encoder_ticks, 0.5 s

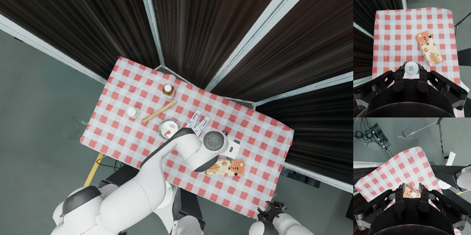R joints -13 -21 -24 -149 -11 129 47, 330 -493 244, 0 0 -100, -86 51 0, 42. L joints -21 25 -18 -103 -13 137 20, 525 -204 211, -2 -33 -94, -100 5 0, 38. Camera 531 37 1143, 4 2 -100, 37 -93 0
1902,1807,1779,357,1928,3512,2584,42,1812,2333,1843,874,1905,3611,2274,38

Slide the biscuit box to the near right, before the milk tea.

1902,1803,1777,354,1925,3511,2583,42,1719,2523,1839,1134,1974,3533,2254,0
